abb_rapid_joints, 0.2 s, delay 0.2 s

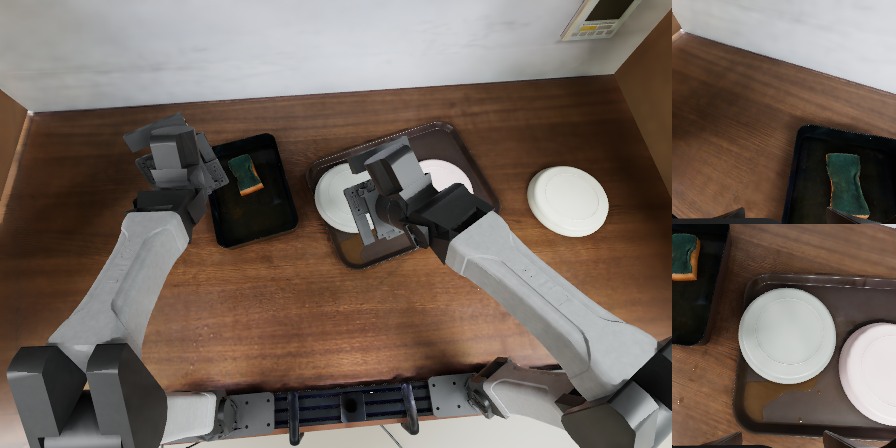R joints 30 86 72 -43 7 9, 309 -81 168, 52 18 -83, 33 -94 1, 69. L joints -3 94 67 -15 -21 -17, 434 275 155, 71 33 -62, 41 -91 -1, 70. Camera 69 21 787, 37 -3 -93, -9 -100 -1
T_ROB_R: MoveAbsJ [30.2,86.2,71.8,-42.6,6.6,9.0], vmax, fine, tool0;
T_ROB_R: g_MoveTo 69.2;
T_ROB_L: MoveAbsJ [-3.1,93.8,67.0,-15.0,-21.3,-17.4], vmax, fine, tool0;
T_ROB_L: g_MoveTo 70.2;

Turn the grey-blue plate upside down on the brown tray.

Stop;
